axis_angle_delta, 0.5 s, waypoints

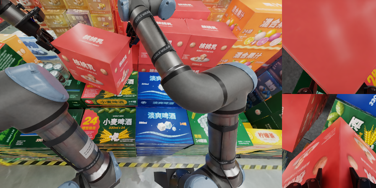R 730 34 1280, -2 44 -90, -92 -35 -15, 48. L 667 429 1283, 10 -39 -91, -93 -36 5, 64. Camera 90 -10 1671, 56 -4 -83, -4 -100 2

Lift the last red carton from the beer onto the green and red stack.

right position: 0.5 0.5 0.2; rotation: 0.91 -0.41 0.09 0.6; gripper: 1.2
left position: 0.9 -0.6 0.2; rotation: -0.51 -0.43 -0.74 0.9; gripper: 2.7
